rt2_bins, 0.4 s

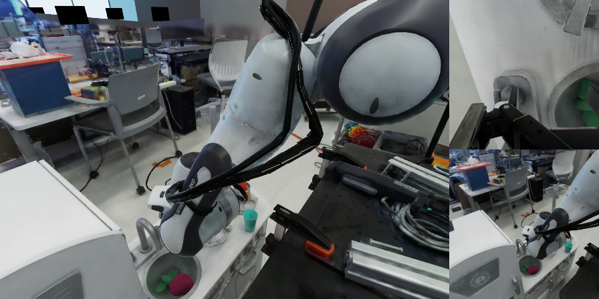R 660 172 40, 30 8 -95, -95 12 -29, 76. Camera 239 421 642, 56 -65 -52, -76 -65 0

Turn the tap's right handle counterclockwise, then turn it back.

0 135 126 130 127 128 130 34
